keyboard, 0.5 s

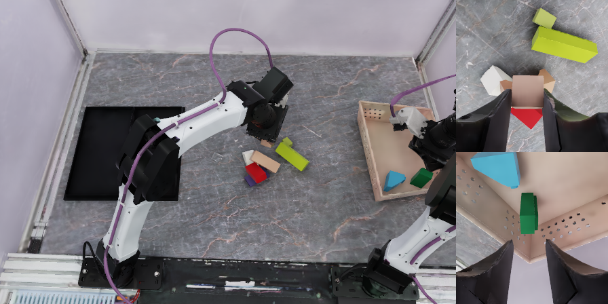R 497 837 448, -15 98 9, 48 -1 88, 35. L 96 846 526, 32 88 34, 88 -15 -45, 29. Camera 955, -1 87 50, 100 1 0

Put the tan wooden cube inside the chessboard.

L> a68 r5 w29 i9 q7 l1 x29
